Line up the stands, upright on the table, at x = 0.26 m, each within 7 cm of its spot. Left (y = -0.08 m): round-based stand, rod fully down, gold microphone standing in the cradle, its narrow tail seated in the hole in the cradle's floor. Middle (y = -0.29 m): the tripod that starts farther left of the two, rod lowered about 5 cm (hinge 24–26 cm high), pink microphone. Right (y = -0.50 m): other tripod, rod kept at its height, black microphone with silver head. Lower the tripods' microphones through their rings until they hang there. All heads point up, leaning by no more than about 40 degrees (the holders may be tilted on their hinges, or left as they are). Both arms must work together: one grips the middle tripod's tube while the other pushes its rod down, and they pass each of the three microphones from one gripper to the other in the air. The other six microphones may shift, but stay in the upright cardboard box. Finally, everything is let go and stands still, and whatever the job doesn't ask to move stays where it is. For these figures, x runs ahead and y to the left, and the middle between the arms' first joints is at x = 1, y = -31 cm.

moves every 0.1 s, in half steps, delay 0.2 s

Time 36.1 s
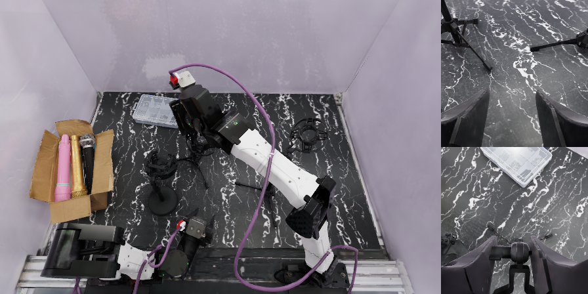C559 R475655370452549573584501555038 L491701312538503592592502462053

R504500498500500498463
R502470498504500502490
R502440500508498506490
R502438500508498506490
R502420496511492511490
R504410494515484513490
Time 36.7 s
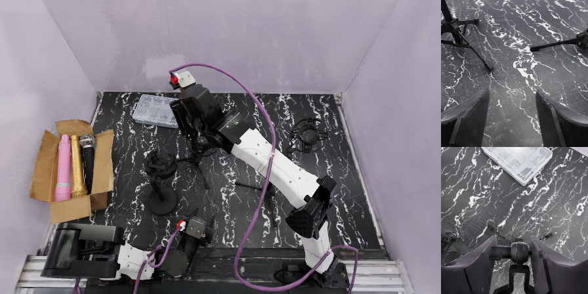C559 R475655370452550572583501555038 L491701312538503592592502462053

R513416481515472511490
R522408465517460511490
R529402450519450511490
R530398438521444513490
